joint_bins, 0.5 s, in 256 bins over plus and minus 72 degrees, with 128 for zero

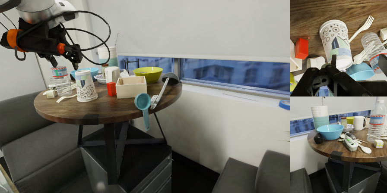R joints 8 -60 -29 -157 7 119 -45, 343 -36 161, 38 44 -81, -56 81 18, 72. Camera 72 -587 246, 74 55 -37, 58 -81 -5

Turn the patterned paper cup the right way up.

162 121 80 127 138 149 72 208
